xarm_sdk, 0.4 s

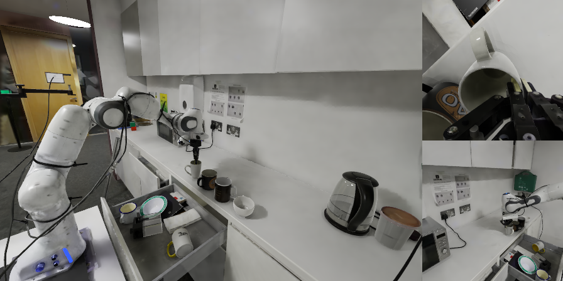R 685 6 91, -2 -7 -100, 65 76 -7, 6. Camera 74 -788 571, 64 70 -31, 74 -67 4
arm.set_servo_cartesian([685.0, 5.6, 91.1, -176.2, 1.7, 139.7])
arm.set_gripper_position(56)

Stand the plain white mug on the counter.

arm.set_servo_cartesian([684.9, 11.9, 83.6, -175.6, 2.1, 139.7])
arm.set_gripper_position(385)
